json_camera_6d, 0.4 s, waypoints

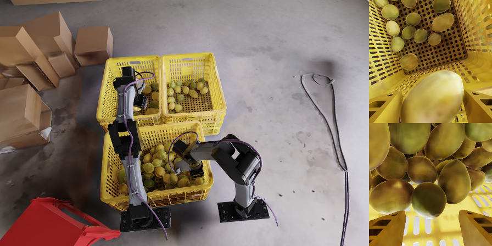R 61 226 1026, 13 43 89, -19 -87 45, 56. L -250 -99 1052, -8 24 97, 96 26 1, 62. Camera 1158, -1 -54 -84
{"right": {"position": [0.061, 0.226, 1.026], "rotation": [-0.973, 0.230, 0.034, -0.191, -0.873, 0.448], "gripper": 0.056}, "left": {"position": [-0.250, -0.099, 1.052], "rotation": [0.252, -0.934, 0.254, 0.965, 0.263, 0.013], "gripper": 0.062}}

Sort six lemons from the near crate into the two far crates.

{"right": {"position": [0.063, 0.232, 1.036], "rotation": [-0.969, 0.239, 0.057, -0.185, -0.862, 0.472], "gripper": 0.056}, "left": {"position": [-0.262, -0.105, 1.136], "rotation": [0.148, -0.960, 0.236, 0.979, 0.176, 0.102], "gripper": 0.039}}
